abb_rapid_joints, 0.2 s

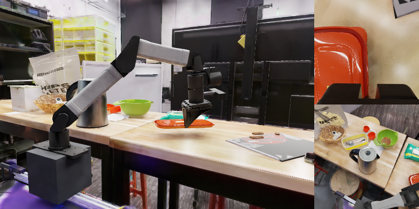R joints -50 138 128 -72 -8 3, 314 -332 57, 19 -2 -98, -78 -61 -13, 1. Camera -469 -600 252, 88 45 -14, 46 -89 2
MoveAbsJ [-49.6,137.7,128.0,-72.5,-7.5,3.5], vmax, fine, tool0;
g_MoveTo 0.7;

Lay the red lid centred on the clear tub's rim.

MoveAbsJ [-46.6,130.1,117.2,-67.8,-8.3,6.9], vmax, fine, tool0;
g_MoveTo 0.0;
